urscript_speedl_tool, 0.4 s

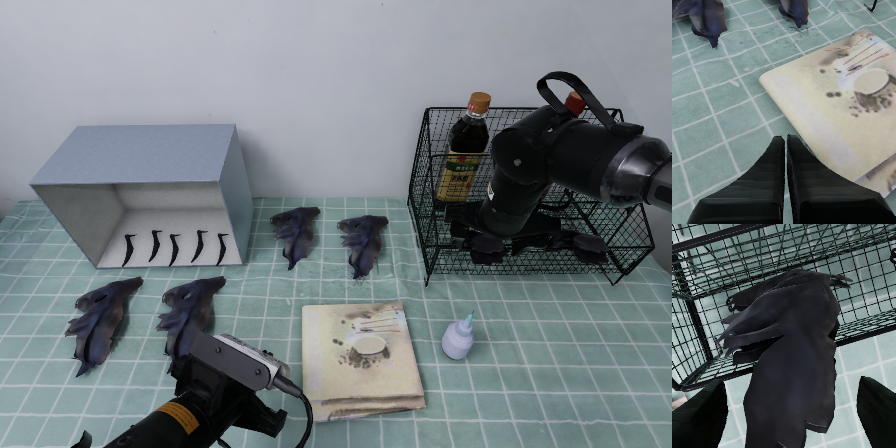R 234 411 355, 15 96 22, 96 -9 -26, 71. L -92 459 191, 37 59 72, 89 -1 -45, 0. Camera 561, 1 72 69, 100 -1 0

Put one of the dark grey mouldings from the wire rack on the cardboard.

speedl(in_tool([0.000, -0.001, 0.001, 0.00, 0.00, 0.00]), a=5) # right
rq_move(77) # right
speedl(in_tool([0.000, 0.000, 0.000, 0.00, 0.00, 0.00]), a=5) # left
rq_move(255) # left
